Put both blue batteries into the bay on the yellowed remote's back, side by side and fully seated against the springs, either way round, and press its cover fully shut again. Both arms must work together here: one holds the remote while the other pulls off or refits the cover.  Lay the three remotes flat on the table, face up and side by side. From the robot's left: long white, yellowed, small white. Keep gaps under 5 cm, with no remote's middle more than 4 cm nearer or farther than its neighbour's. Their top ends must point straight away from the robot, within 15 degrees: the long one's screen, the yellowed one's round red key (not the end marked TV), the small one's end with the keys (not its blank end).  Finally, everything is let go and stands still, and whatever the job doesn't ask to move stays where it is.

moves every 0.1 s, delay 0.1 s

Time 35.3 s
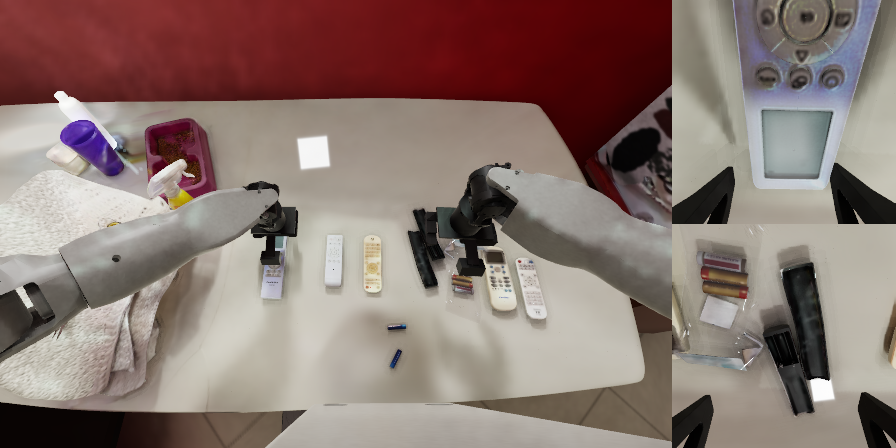C565 R558669320500600500400500504089e642603253 L459696339500599516400500499060e386603260 E500565

Re503492504 L497472500498493497516
Re504491505 L504472489494487493516
R502497503 L508477485493485491509
R501497502 L505486486493484492500
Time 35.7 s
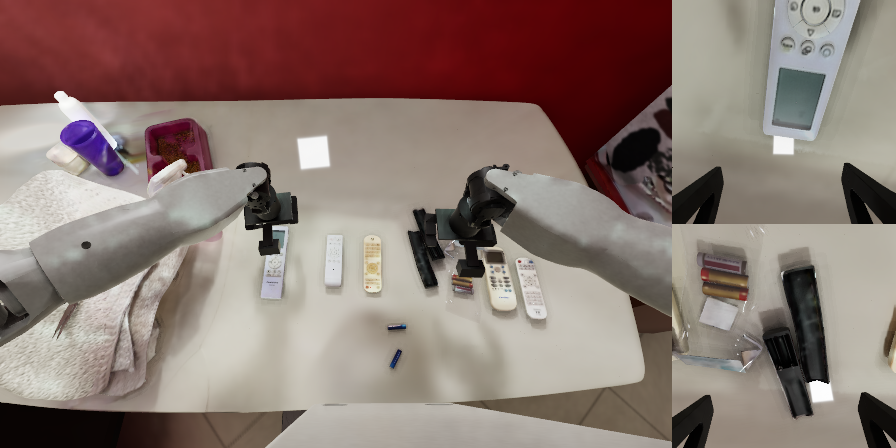C565 R558670320501600500400501503089e643602254 L460684338505599511401507487074e383600259 E500565

L504491486492484493500
R500500498 L505490486492484493500
R494502499500500500471 L506489486493485492500
R489503500500500500471 L506488487493485492500
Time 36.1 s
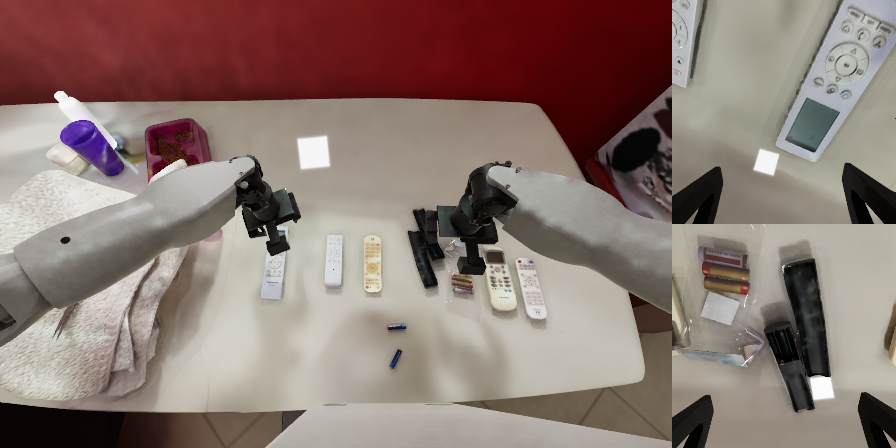C565 R558669320501600500400501504082e642602254 L463680333515599503408515463075e381599256 E500565

R477505500500500500485e488505513 L504489487492484492500
R468508500e482509517 L504490486492484493500
R465507502 L505490487493484493500
R465507502 L506489487493485492500
